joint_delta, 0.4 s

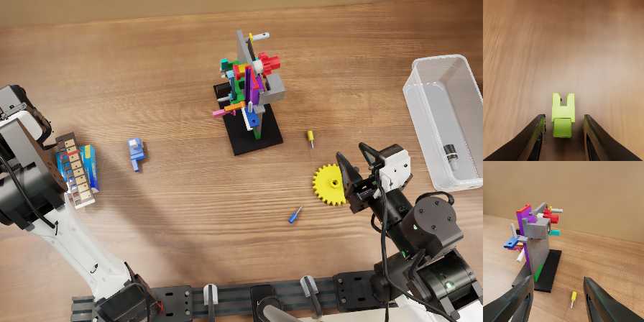R joints 20 8 18 -17 0 0, 216 -166 240, 93 35 -14, 36 -93 0, 43. L joints 30 127 79 -20 -40 -57, 345 576 18, -8 69 -72, 99 10 -1, 33. Camera -41 47 891, 37 -2 -93, -8 -100 -1

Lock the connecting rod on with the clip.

R500500500500500500501 L500500502500501500496
